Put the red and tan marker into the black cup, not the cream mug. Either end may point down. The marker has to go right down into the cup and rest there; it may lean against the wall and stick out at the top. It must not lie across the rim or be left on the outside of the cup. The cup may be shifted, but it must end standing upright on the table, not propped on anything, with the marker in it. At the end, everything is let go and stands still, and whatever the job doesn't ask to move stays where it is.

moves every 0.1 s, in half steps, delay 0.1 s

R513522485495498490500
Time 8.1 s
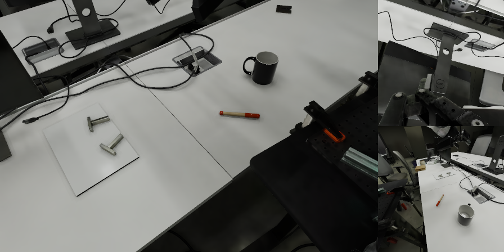C550 R475572428443555561438519424087e595464370

R525542470489496480500
R546578447478492462500
R560600430473488449500
R568606424469486441495
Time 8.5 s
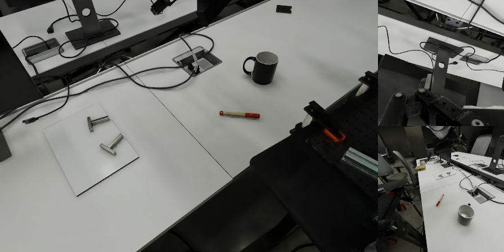C550 R479580423448566554441518421087e594465370

R570600424470484439495
R570590429471484440494
R572586431471482440500
R575586434470482439500
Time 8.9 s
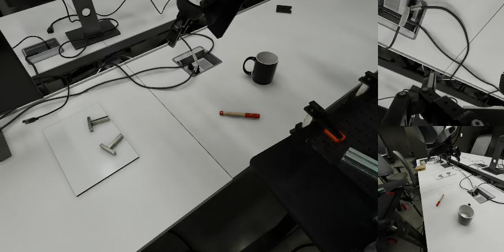C550 R489600410472590534454519413080e586466369

R580590440470482437500
R577596443468482437495
R569600441464482436495
R559600446462482437495
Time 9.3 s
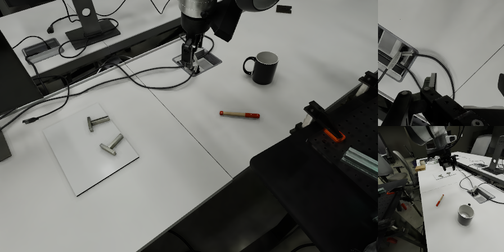C550 R502613402501598518467518407074e582470371

R549600454461482439500
R540598462461484439500
R537598465459484438500
R526584474465488448500
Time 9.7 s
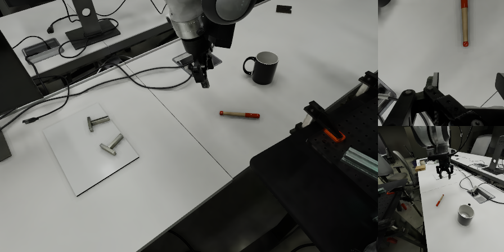C550 R511624396528596504478511403073e578480375

R518570482470490458500
R508548494481494474500
R501526502488496484500
R500508506495498490500
